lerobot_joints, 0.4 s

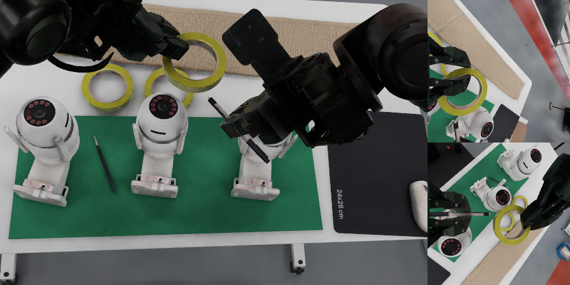R joints -79 -54 69 -113 -126 73 -47, 425 -137 226, 30 25 -92, 68 -73 2, 8. L joints -64 18 -47 -92 52 77 -6, 568 -52 230, 38 -54 -75, -81 -58 1, 16. Camera 152 -3 851, 35 -15 -93, -5 -99 14
{"right_j1.pos": -79.0, "right_j2.pos": -54.0, "right_j3.pos": 69.0, "right_j4.pos": -112.6, "right_j5.pos": -126.2, "right_j6.pos": 72.6, "right_j7.pos": -47.1, "right_grip.pos": 9, "left_j1.pos": -63.9, "left_j2.pos": 18.1, "left_j3.pos": -46.6, "left_j4.pos": -91.6, "left_j5.pos": 52.1, "left_j6.pos": 77.5, "left_j7.pos": -5.9, "left_grip.pos": 17}

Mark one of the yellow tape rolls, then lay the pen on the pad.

{"right_j1.pos": -80.7, "right_j2.pos": -54.6, "right_j3.pos": 72.3, "right_j4.pos": -112.8, "right_j5.pos": -130.0, "right_j6.pos": 68.1, "right_j7.pos": -50.5, "right_grip.pos": 0, "left_j1.pos": -66.1, "left_j2.pos": 19.1, "left_j3.pos": -49.3, "left_j4.pos": -91.3, "left_j5.pos": 54.0, "left_j6.pos": 76.2, "left_j7.pos": -5.8, "left_grip.pos": 0}
